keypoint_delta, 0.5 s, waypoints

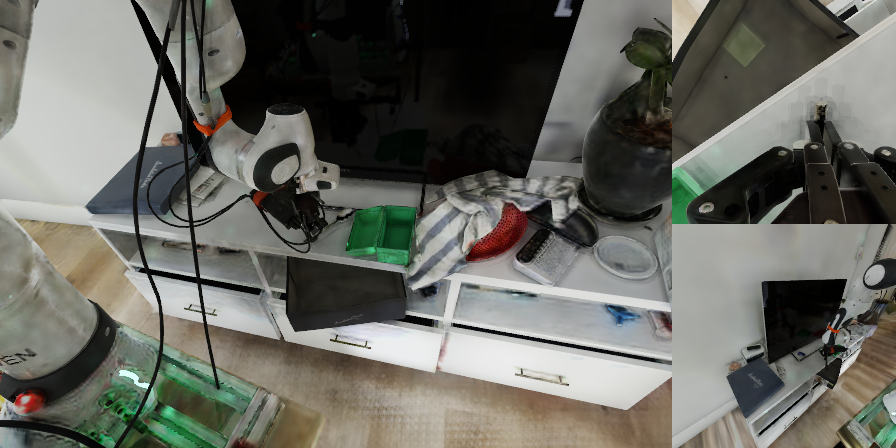R -135 679 620, -2 100 -5, -64 2 77, 7. Camera 702, -8 72 69, 99 11 0

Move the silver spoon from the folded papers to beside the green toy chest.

R500502502491500509500499498
